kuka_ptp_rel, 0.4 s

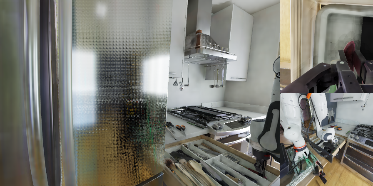R joints -25 14 -14 -158 -36 174 -12, 289 -225 -116, -7 -13 -99, -14 98 -12, 17. Camera -46 730 429, 93 -35 -9, -35 -94 3

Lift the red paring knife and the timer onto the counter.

PTP_REL {A1 1.03, A2 -12.95, A3 0.45, A4 -3.12, A5 11.05, A6 -8.16, A7 -10.25}
GRIP(0.0)
